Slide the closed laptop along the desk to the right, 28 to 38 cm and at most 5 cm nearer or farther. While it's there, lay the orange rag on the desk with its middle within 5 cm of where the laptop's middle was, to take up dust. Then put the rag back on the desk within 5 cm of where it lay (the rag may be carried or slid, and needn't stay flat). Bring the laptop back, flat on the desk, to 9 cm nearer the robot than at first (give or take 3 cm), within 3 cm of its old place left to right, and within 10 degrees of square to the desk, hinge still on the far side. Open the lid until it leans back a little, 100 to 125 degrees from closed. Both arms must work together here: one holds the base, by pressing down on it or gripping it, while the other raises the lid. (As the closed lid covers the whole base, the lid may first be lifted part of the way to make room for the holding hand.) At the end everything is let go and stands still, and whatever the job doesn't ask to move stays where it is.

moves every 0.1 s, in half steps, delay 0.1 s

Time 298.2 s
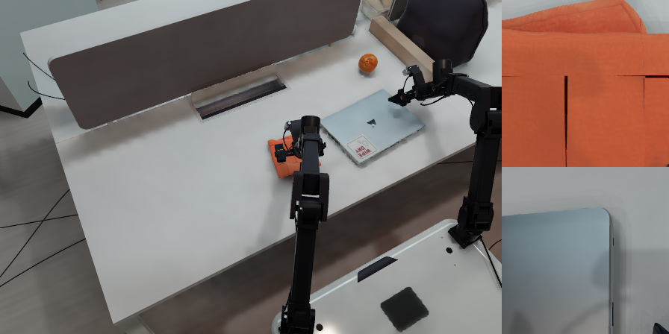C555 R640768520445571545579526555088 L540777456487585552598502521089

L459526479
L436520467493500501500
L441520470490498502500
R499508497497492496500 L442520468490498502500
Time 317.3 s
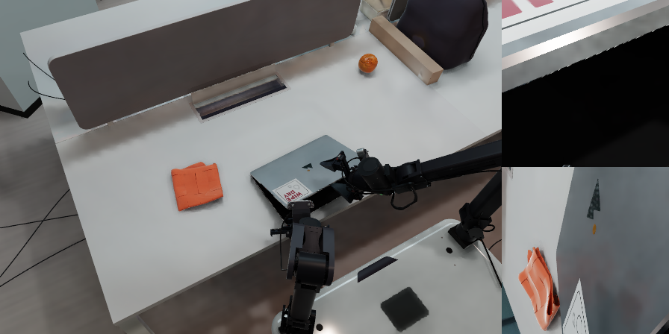C555 R560748416434553553545585471089 L537776397493549587600501508000

R489440526509510522500 L497542471480502503500
R488446523510510521500 L499542472479502502500
R489448521508508520500 L497542471480500503500
R490452520509508518500 L497544471480500503500
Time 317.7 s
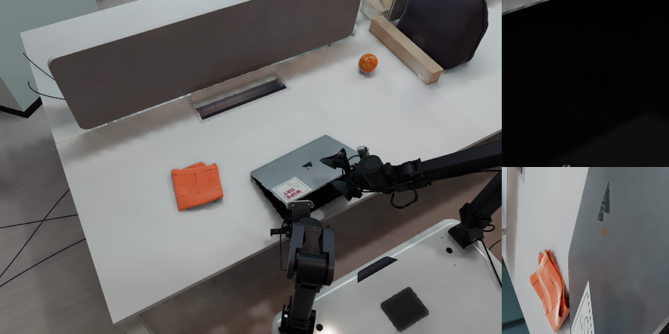C555 R560746417433551554542586471089 L537776397493550587600501508000

R490454520507508517500 L497542471480502503500
R490454520507508517500 L497542471479502502500
R490454520507508517500 L497542471479502502500
R490454520507508517500 L497542471480500503500
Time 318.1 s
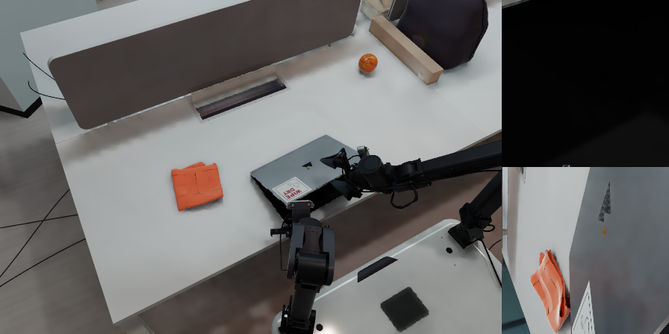C555 R560746417433551554542586471089 L537776397493550587600501508000

R492458516508508515500 L497542471480500503500
R492460516508508515500 L497542471480500503500
R492460516508508515500 L497542471480500503500
R492462516506506514500 L497542471480500503500
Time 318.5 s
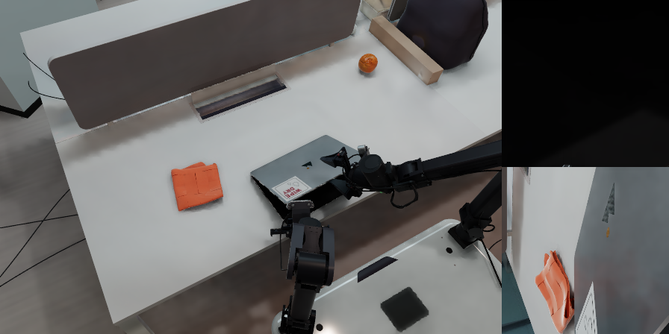C555 R559745418433550555541587471089 L537776397493550587600501508000

R492462516506506514500 L497542471480500503500
R492464516506506514500 L497542471480502503500
R492464516506506514500 L497542471480502503500
R493466514506506514500 L497542471480502503500
R493466514504506513500 L497542471480502503500
R485452524503504508500 L497542471480502503500
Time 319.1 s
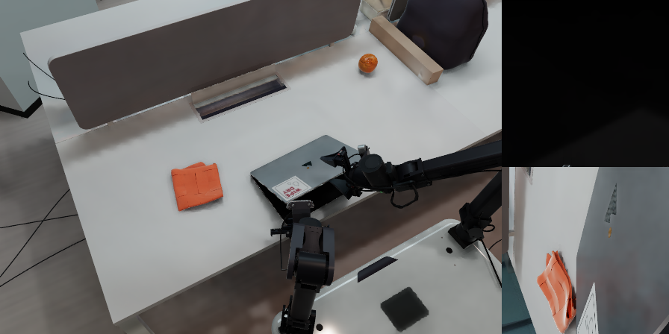C555 R559744418433549555540587472089 L537776397493550587600501508000

R478440534500502500500 L497542471480500503500
R470428550 L497542471480500503500
R463430558503502506500 L497542471480502503500
R457430570506504510500 L497542471480502503500
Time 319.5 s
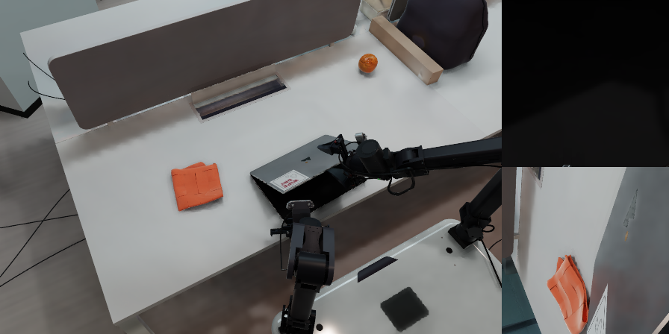C555 R555734425434551555541586470089 L537776397493550587600501508000

R455426574508504511500 L497542471480502503500
R456434572510504512500 L497542471480502503500
R459450567509504509500 L497542471480502503500
R463464558507504508500 L497542471480500503500
